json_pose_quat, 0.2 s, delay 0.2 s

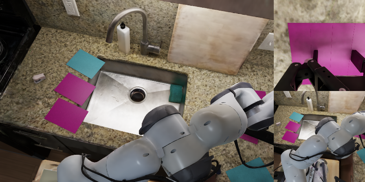R 386 -624 9, 1 -1 -100, 28 96 0, 60. Camera -3 -165 1023, 46 5 -89, 12 -99 0
{"arm": {"position": [0.386, -0.624, 0.009], "rotation": [0.008, 0.142, 0.990, -0.003], "gripper": 0.060}}

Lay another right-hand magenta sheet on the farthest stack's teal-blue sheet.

{"arm": {"position": [0.384, -0.527, -0.003], "rotation": [0.000, 0.112, 0.994, 0.001]}}
